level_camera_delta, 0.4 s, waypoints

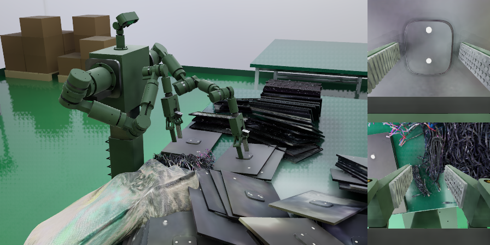R -34 718 1745, 18 98 -10, -47 0 -88, 47. L 315 831 1787, 25 96 -11, -46 2 -89, 82. Camera 871, 0 34 94, 100 0 0

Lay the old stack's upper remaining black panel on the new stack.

R500500500500500500502 L500504500499500499473
